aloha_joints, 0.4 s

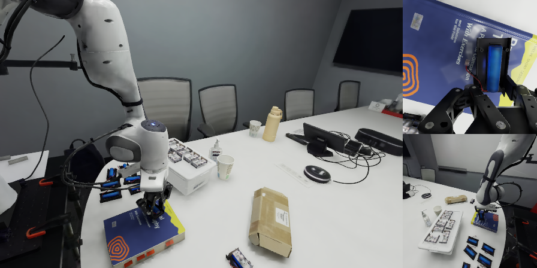R joints -4 37 -6 -137 28 174 32, 442 -110 86, 0 1 -100, 94 35 0, 43. Camera 293 -611 664, 47 76 -45, 87 -49 8
[-0.062, 0.652, -0.100, -2.391, 0.489, 3.044, 0.565, 0.49]

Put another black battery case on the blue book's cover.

[-0.081, 0.728, -0.087, -2.330, 0.519, 3.055, 0.599, 0.03]
